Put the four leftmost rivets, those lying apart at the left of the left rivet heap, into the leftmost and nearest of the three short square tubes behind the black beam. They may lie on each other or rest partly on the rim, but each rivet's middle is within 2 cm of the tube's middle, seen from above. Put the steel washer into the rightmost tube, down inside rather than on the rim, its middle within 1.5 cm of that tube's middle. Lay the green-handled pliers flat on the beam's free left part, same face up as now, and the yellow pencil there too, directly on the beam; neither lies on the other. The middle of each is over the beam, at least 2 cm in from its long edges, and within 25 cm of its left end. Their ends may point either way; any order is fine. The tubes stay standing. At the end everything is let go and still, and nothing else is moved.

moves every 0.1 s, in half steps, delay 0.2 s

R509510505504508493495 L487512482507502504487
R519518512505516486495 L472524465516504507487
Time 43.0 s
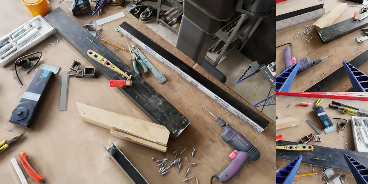C563 R435686450453558433418501557104e492687533 L594687343424559473468502595103e679645415

R534528519511526477485 L452542438529506513466
R545540526513534469488e474458516 L438556417539506517473
R550544528516536466481e468448519 L434566404536506512461
R552552535519538463487 L434568401531504505474e411538355
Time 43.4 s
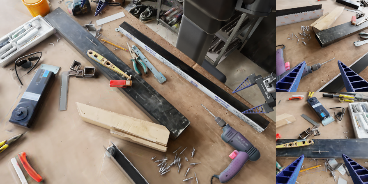C563 R442692454453570446432511573088e489684532 L585695332418556488473481594066e673647397

R553548531517540464480 L434570401521502490470e398526370
R553546528517540464486e469444504 L431570401512502478483
R552548533517540461481e471432513 L435570403498502462483
R549550536517540461487 L440574404489500451491e371512418
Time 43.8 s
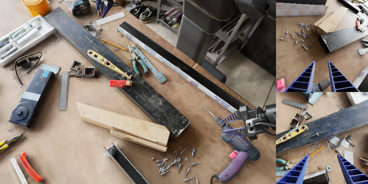C563 R453703461463588469461516591064e483676533 L571709313420561500475466591025e655652371

R526528519511522480493 L453540433488500464495e407512450
R527530518511524480488e489472500 L453534442485500461500e408508460
R540542524515538467489e487472499 L457544440479502450500
R539554523516540463488 L459532456482502461500
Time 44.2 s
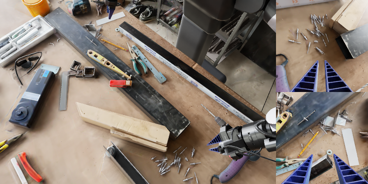C563 R462711466477596484486513598047e480669533 L563722299443582494466483592017e635654358

R530556518515538464493 L468518470487502473500
R521548509512528473500e493496490 L490510485494500486500
R510534504509520481500e490480496 L494502497
R500516503505510491500 L503500497
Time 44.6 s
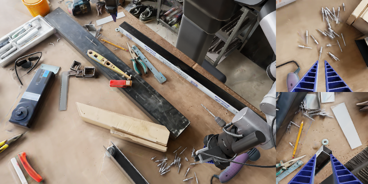C563 R469722469500600498514502599035e478667531 L557727292461591486466500594017e621655354

R500504500
hold
hold
hold
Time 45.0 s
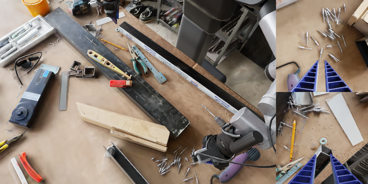C563 R469724470504600500518500598035e478666531 L557727292462591486465500594017e619655353

hold
R497518503 L496516499500502500500
R494536506 L491532495499506501500
R500558508e506496517 L488548492499506501500
R502570504e505494515 L490554490499506501500
R502558507 L494544494
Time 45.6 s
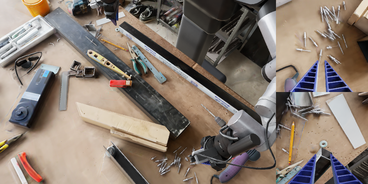C563 R468730470503600499518501598035e478667531 L555733291460591487469500595017e616658354

R503542506 L501528496
R501528501 L501510496500498500483
R503522503e499492504 L500504497500500500483
R503512500500500500465e497488506 L500500497500500500493
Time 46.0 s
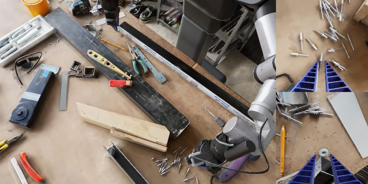C563 R468739471503600500518500598035e479666533 L555739291460591488470500595007e612661354

R499502501499500501465 L500500500500500500493
R501502501500500500476 L500500500500500500493
R501502501500500500476
R501502501500500500476
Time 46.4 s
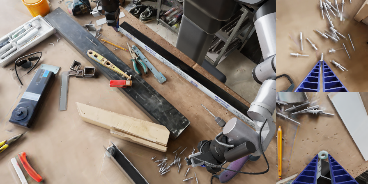C563 R468740470503600499518500598025e479666533 L554739290460591488470500596007e612661354

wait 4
L499476501
L497450503
L492408506
L482380510
L447394538499504507493
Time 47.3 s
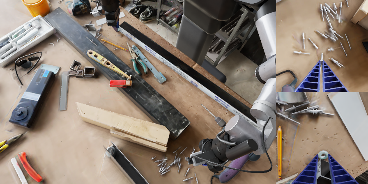C563 R468740470503600499518500598025e479666533 L555730291461591488469499595007e615657353

L420424567502504513493
L405466592505506513493
L401488593503506514493
L399502597505508513493e487532502
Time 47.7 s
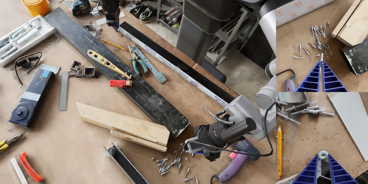C563 R468740470503600499518500598025e479666533 L541714302455588489469496595007e618652353

L398504599505508513493e476538502
L395500599505506515493
L396498597503506514493
L398500599505506513493
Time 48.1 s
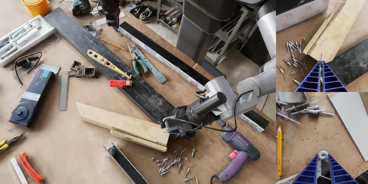C563 R468740470503600499518500598025e479666533 L521714321446584493473491596007e614657353

L398498599503506514493
L399498597503506514493
L398498599506506514493e435544519
L398498599506506514493e430546524
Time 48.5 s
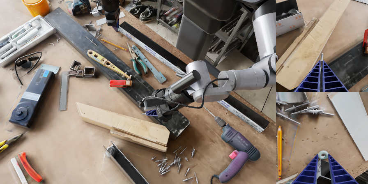C563 R468740470503600499518500598025e479666533 L500714340438579496476486596007e605663355

L398498599505504515493
L398496596503504514493
L401500599505506513493
L401498593505504513493
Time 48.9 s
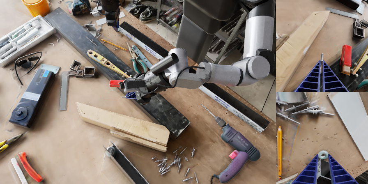C563 R468740470503600499518500598025e479666533 L479714359431572501481480596007e591670361

L401502593505504513493
L401500593505504513493e424528563
L403502593505502513493e425526570
L403504593506502514494
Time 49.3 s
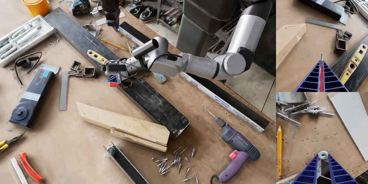C563 R468740470503600499518500598025e479666533 L458715378424565505485476596007e575674371

L403510590505504513494
L425550570503502508494
L447580547
L478580520
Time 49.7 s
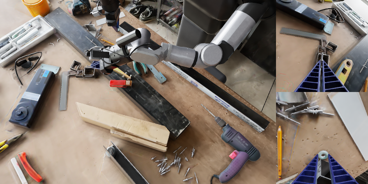C563 R468740470503600499518500598025e479666533 L439717397418557509490471595007e562677384

L490550510
L496522502
L499506504e496492499
Le497492494
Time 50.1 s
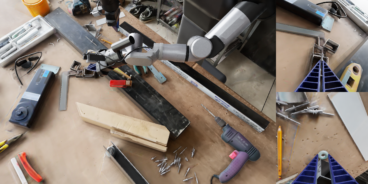C563 R468740470503600499518500598025e479666533 L436730399419558508489472595007e557678392

hold
hold
hold
L501504496
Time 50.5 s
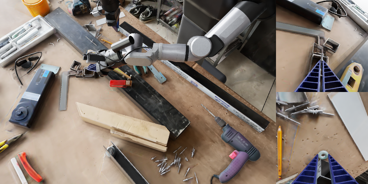C563 R468740470503600499518500598025e479666533 L436730399419558508489472595007e557678392

L503510491
L504512490500500500514
L504506493501500499508
L504476496
Re494484500 L505450491
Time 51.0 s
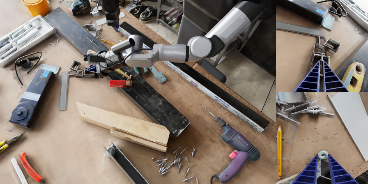C563 R468740470503600499518500598025e479665533 L436731399419557509490471595016e558677390

Re494484500 L519414477e522470439
L537398461e536464421
L566432433497504497500
L586470421
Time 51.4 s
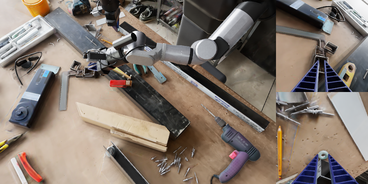C563 R468740470503600499519501598025e478664533 L441716392419558508489471595015e563675381

L599502401501502496500
L599504407
L597502401501500496500e587510458
L597504404501498493500e581508467
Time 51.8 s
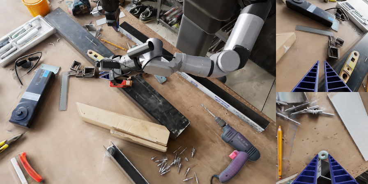C563 R468740470503600499519501598025e478663533 L459713374420560510491471595015e579673367

R500476500 L595502403503492494500
R499450499 L597502401501488493500
R488406489e481444493 L598504403501482490500
R485376483e477430486 L598502403501476490500
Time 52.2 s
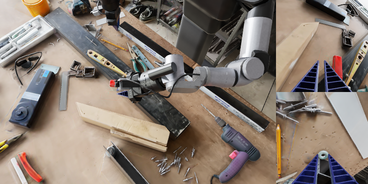C563 R469736471504600500519500598025e477661532 L479713354423563507485471595015e596672360

R455392449498486514490 L598504403503468489500
R431424418496476521490 L598504403504464487500e559490493
R422462396496468521490 L597504401502456483500e549490497
R412486392495468523490e478488402 L597502401502450483500
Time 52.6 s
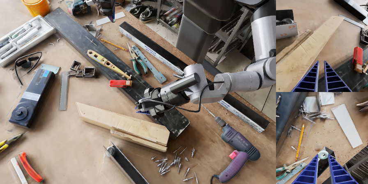C563 R461716462497600499510501600025e473653525 L499714333429570492463472588015e610668356

R415498392495468523490e485484406 L597500404502446483500
R408496393498468526490 L599504401501442482500
R415498389496466524490 L598504403501442482500
R414498390496468524490 L599502401502440480500
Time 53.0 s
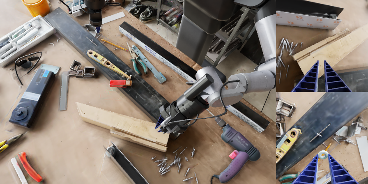C563 R443715440480598494484503599025e469653505 L520714312447578468428477565015e616664355

R411502393496470524490 L599514401504438479500e472500498
R414506393495470523490 L595524403502438480500e458508498
R433544420496480516490 L588546413505440483500
R452582446499492507490 L584558417504442482500
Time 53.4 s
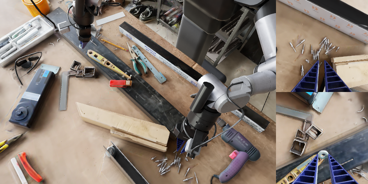C563 R425717417466593484459501591025e472654486 L540717292477585452404489527015e612662355

R475578477 L565554440504454484500
R488552492 L546540461503468489500
R493522499 L522518480501484496500
R500508500 L508506494
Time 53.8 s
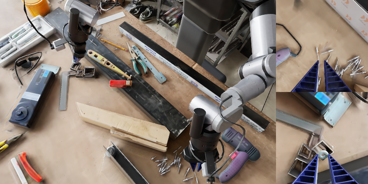C563 R418731410464591482456500590025e476657475 L553727279502587450400499495015e601663355

hold
hold
hold
hold
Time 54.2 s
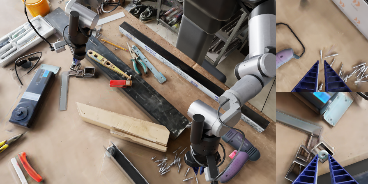C563 R418732410464592482456500590025e477659474 L554728278504587451400500492015e597663356

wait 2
R500510497 L501516493499496499500
R500522497499498501490 L502530486496494499500
R500518500501498501514 L504546484496490499500
R502510504503500500509 L507552481496488499500
R501478501500500500507 L507542490499492499500
R502452504 L507526496
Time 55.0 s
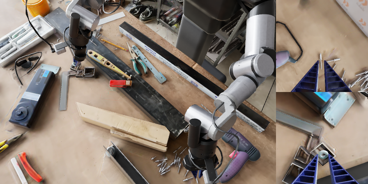C563 R418735410463591482455500590034e477659474 L554736275507585448401500487015e593665357

R500422511497480500500 L503512497499500499485
R505408515496460499500 L500504500499500499485e504506501
R499424527493448499500 L501502501499500499494
R505448524493440496500 L500502503500500500494
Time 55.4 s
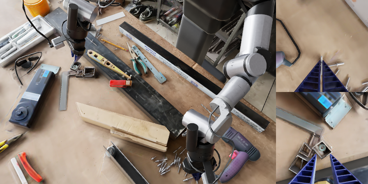C563 R418720412467591476443501582034e473655481 L555739274508585448401500485006e589666359

R501464528494442497500 L501502501500500500494
R501468525494444497500
R499482524497460497500
R498488517497474497500
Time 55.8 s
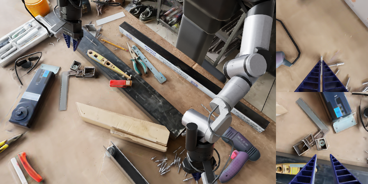C563 R419711416483590460413505548034e470651491 L555739274508585448401500486006e590666359

R500496508499488499500
R499498504
hold
hold
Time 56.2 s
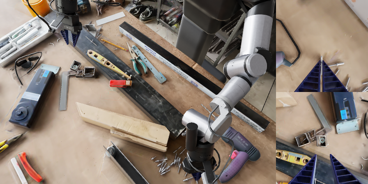C563 R419709418488590457408506538034e469650493 L555739274508585448401500486006e590666359

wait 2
L499474501
L497450503
L483404503
L476374511
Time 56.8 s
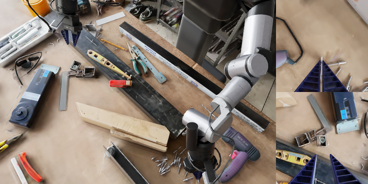C563 R419709418488590457408506538034e469650493 L556735275509585448401502485006e592664358

L443386537497502506494
L417420567496502507494
L400462587497504506494
L395484593496504504494
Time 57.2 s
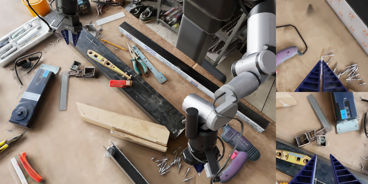C563 R419709418488590457408506538034e469650493 L549716283509585449401500483006e593660356

L395496599496502504494
L395492599496502504494
L396492597497502506494
L396492597497504506494
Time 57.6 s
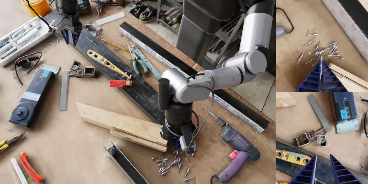C563 R419709418488590457408506538034e469650493 L529715303507585447402497482006e584662360

L398494596497510506494
L398494596496514507494
L399494597495522509494
L396494600495528511494
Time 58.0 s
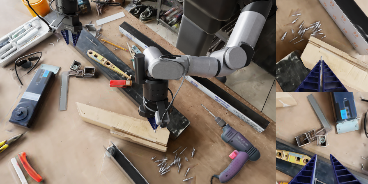C563 R419709418488590457408506538034e469650493 L509715323501584446401493487006e572664367

L396494597493536516494
L395492599493544516494
L398494602492552517494
L398496602491558519494
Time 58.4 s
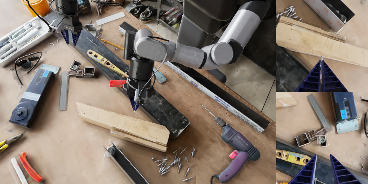C563 R419709418488590457408506538034e469650493 L489715343480581445402484511006e566667373

L403498599491562519494e506514503
L409496596493564519494e508514500
L413496591493564519494
L415498590492562520494
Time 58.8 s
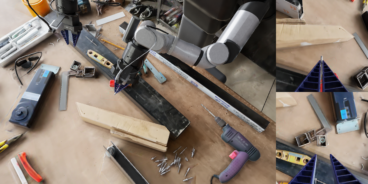C563 R419709418488590457408506538034e469650493 L469714364448574457419474553006e566671375

L415498593492564520494
L415498593492564520494
L414504587492560520494
L415508590493560519494e464502538
